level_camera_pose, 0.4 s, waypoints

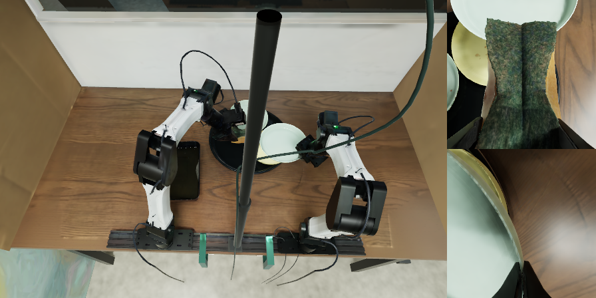R 290 826 479, -19 95 26, 61 32 -72, 3. L 40 768 544, 66 75 -4, -3 -2 -100, 49. Camera 959, 0 85 53, 100 0 0
R572706370481595526561532428003 L510692386566575496497498400049

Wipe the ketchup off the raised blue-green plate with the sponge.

R587709368480594527557533425000 L510692386566575497498498400044
